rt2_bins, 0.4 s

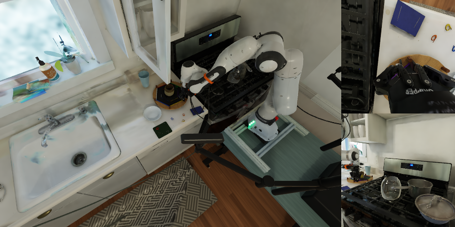R 355 -454 40, 0 3 -100, 98 21 0, 34. Camera 867 132 1056, -28 -44 -85, -84 54 0

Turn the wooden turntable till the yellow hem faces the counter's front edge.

0 128 128 128 129 128 129 157
